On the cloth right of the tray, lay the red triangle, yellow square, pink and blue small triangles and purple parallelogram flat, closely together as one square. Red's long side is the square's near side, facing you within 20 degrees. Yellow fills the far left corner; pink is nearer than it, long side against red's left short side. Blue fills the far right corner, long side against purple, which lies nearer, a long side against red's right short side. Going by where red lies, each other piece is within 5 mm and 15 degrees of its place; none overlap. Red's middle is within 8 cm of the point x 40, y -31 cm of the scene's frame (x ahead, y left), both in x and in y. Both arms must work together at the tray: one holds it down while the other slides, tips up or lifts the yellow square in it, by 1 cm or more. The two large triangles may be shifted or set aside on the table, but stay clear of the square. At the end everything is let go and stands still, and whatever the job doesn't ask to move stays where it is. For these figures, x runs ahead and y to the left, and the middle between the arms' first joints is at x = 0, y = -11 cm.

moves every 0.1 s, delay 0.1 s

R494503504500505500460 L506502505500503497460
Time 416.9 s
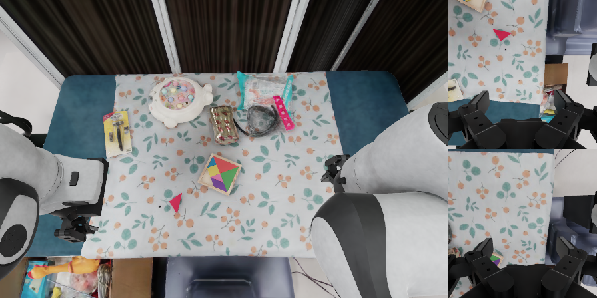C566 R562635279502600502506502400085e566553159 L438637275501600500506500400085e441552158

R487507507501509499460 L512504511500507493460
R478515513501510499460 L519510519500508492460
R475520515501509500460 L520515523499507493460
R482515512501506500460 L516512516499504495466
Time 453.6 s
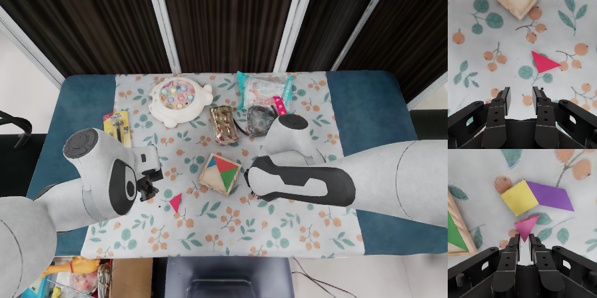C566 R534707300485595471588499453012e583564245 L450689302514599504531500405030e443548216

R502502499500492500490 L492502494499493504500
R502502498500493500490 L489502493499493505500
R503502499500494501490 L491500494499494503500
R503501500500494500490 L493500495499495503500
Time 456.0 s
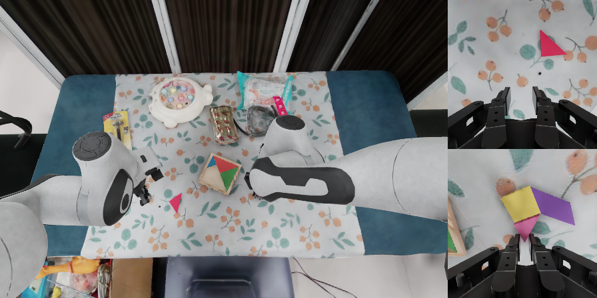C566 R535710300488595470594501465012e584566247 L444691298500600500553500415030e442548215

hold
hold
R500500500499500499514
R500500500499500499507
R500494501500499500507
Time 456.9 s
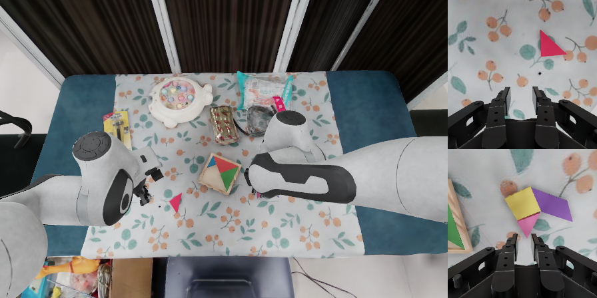C566 R531705303487595472592500460019e583565246 L444691298500600500553500415030e442548215

R471494519500508499500
R475496519500507500500
R475497519500507500500
R473498519500507500500
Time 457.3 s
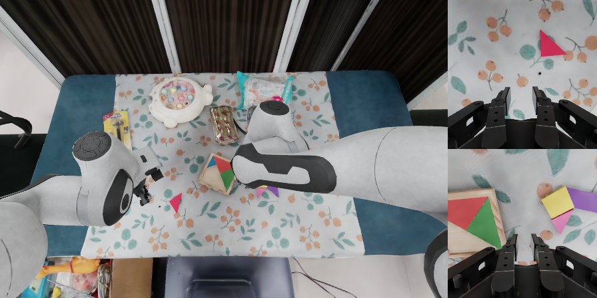C566 R520703310485595474587500450019e578567250 L444691298500600500553500415030e442548215

R469499521500506499500
R482499513500504499500
R484500513500504499500
R481501516500506500500
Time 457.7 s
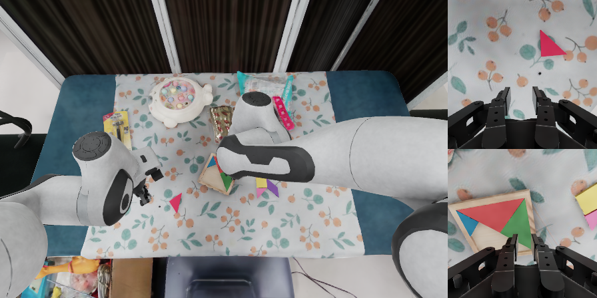C566 R511703316484596476583500444019e574571255 L444691298500600500553500415030e442548215

R472502521501506500500
R479502513500504499500
R487501509500504499500
R490501510500505499500
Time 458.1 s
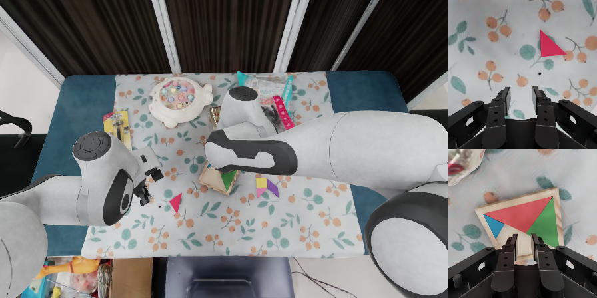C566 R502703322483596478578500438019e570575259 L444691298500600500553500416030e442548215

R486503511500505500500
R487503508500503500500
R491501507500503500500
R495500505
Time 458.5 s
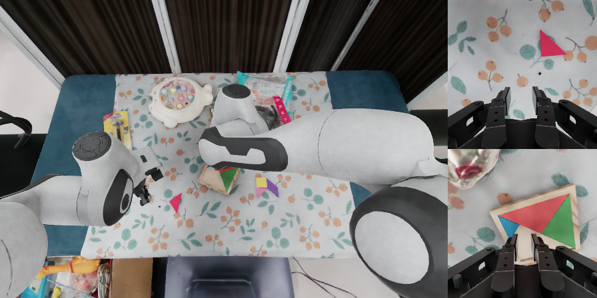C566 R497705326482596479575500433019e567577261 L444691298500600500553500416030e442548215

R494501504500503500500
R494502503500504499500
R494502505501505499500
R494503504501505500500
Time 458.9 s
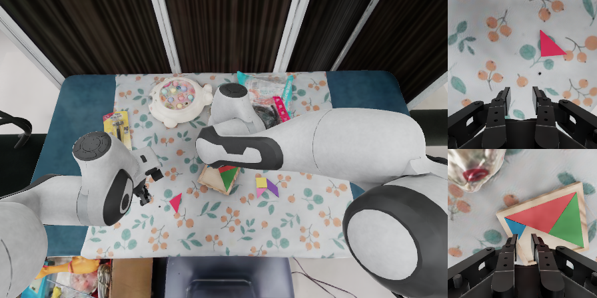C566 R495705328482596481571499429019e566578261 L444691298500600500553500416030e442548215

R494502503500504500500
R497501501
hold
hold
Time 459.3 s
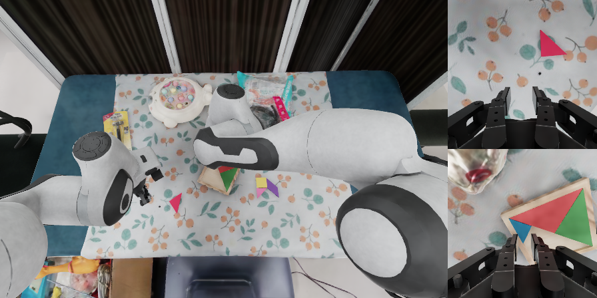C566 R493706328481597482568500427019e565579262 L444691298500600500553500416030e442548215

hold
hold
hold
R500501502500499500481
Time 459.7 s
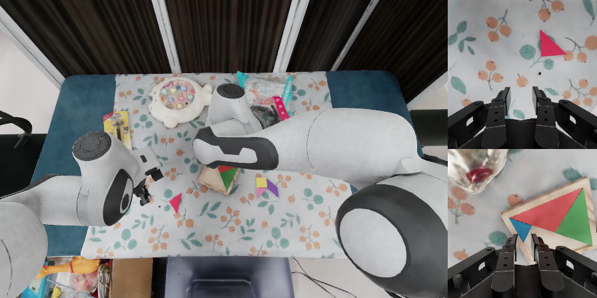C566 R493706328481596481568499427019e565579262 L444691298500600500553500416030e442548215

R500503503501498500481
R500505503501499500485
R500507501500500500493
R500507501
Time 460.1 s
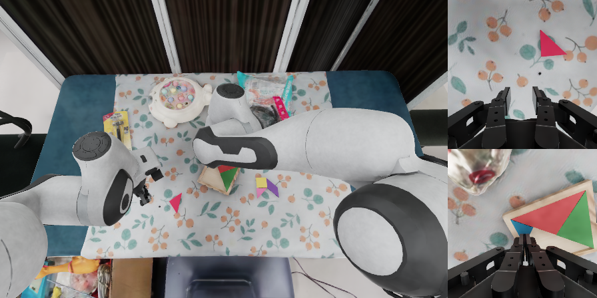C566 R493707329481596481569500428001e564580262 L444691298500600500553500416030e442548215

R500505502
R501503498
R502503493
R504502488
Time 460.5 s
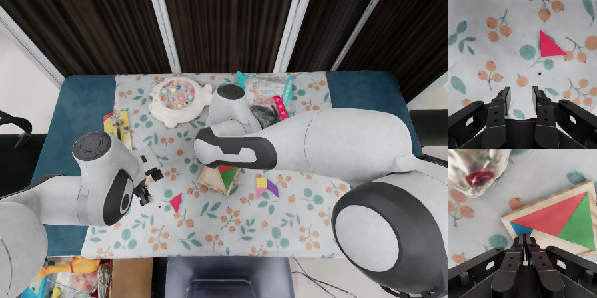C566 R493708329481596482569500428001e564580262 L444691298500600500553500416030e442548215

R505502484
R505502486
R503502489
R502499493
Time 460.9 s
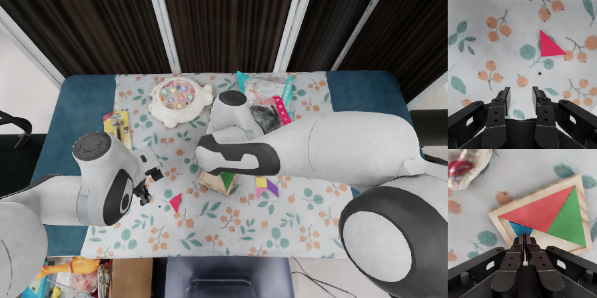C566 R495708324481597482569500428001e565577261 L444691298500600500553500416030e442548215

R501496496
R498497496
R496498495
R494500493
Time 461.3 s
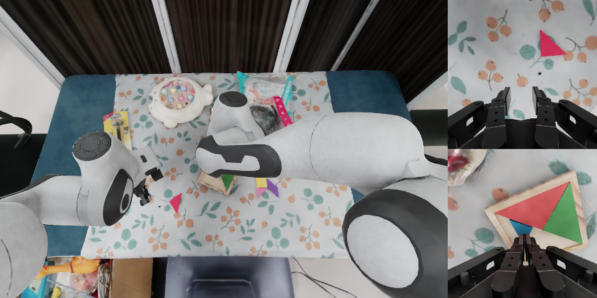C566 R495707322481596481569499428001e565576260 L444691298500600500553500416030e442548215

R494500495
R496499497
R499499498
hold
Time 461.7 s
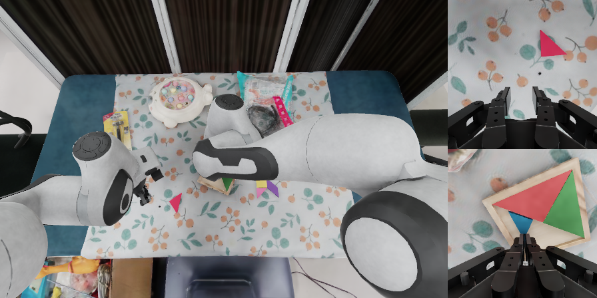C566 R493707321482596481569499428001e565576260 L444691298500600500553500415030e442548215

hold
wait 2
R499500500500500500516
R499500501500499500516
R499500501501499500513
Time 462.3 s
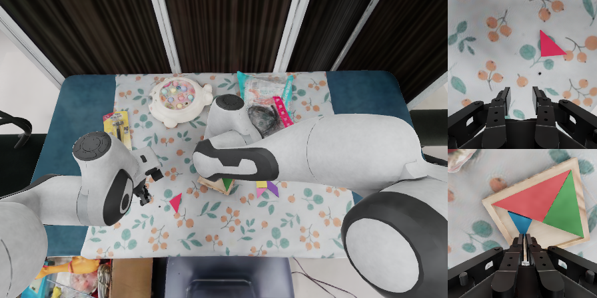C566 R493707321481596482569500428012e565576260 L444691298500600500553500415030e442548215

R499501502500498500505
R500504501
R500506501
R500507501
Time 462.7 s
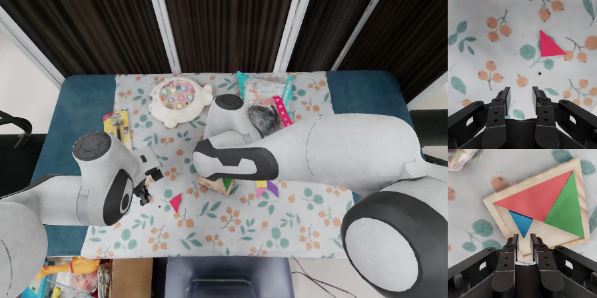C566 R493708321481596481570500429017e565576260 L444691298500600500553500415030e442548215

R499506502
R499503502
R499502502
hold
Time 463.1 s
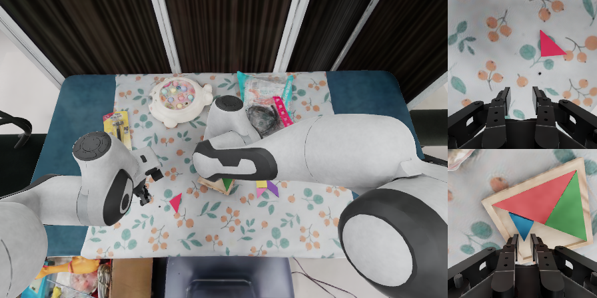C566 R493709321481596481571500429017e564577261 L444691298500600500553500415030e442548215

hold
hold
hold
hold
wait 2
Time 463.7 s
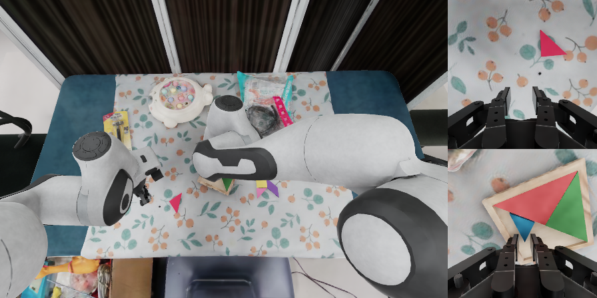C566 R493709321482596481571500429017e564577261 L444691298500600500553500415030e442548215

hold
R500500500500500500483 L503501498499492501487
R500500500501500500483 L505501497498484503487
R500500500501500500487 L510503494497482504490
R500499499500500500489 L512505495497482504500
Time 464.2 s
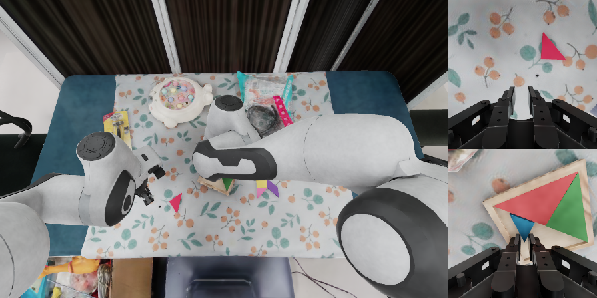C566 R492709322482597482571500429011e564577261 L446692296498600497568500427017e443548215

R501493499500500500489 L513508494497482503500
R501486499500500500489 L513508494497482503500
R508485497499493501490 L514508493496482503500
R516488495498484502490 L514508493496482503500
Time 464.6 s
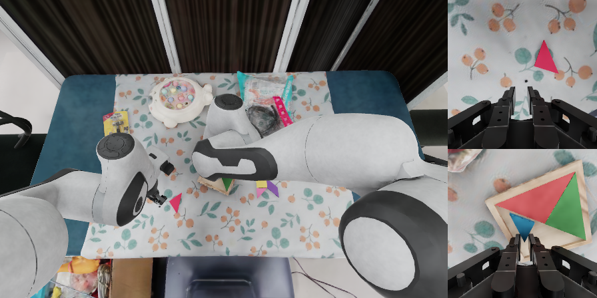C566 R493705321483597481574500432011e566576259 L452695293495600492586500448018e445549218

R527494494498482502490 L515510494496482502500
R533494495498482502490 L514511494496481502500
R534494492498482501490 L514511494496482502500
R534493491498483501490 L514510494496483502500
